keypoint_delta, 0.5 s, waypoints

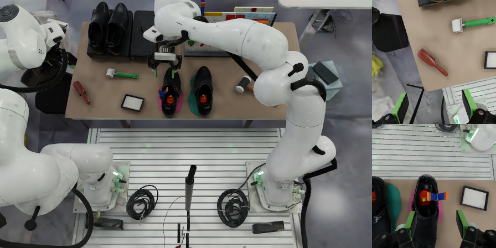R -91 972 631, -8 87 -49, -99 -10 -2, 62. L -495 914 643, 3 98 17, 99 0 -17, 81. Camera 1175, 0 92 39, 100 0 0

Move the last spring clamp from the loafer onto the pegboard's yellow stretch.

R489559462509499499499500497 L500500500500500500500500500
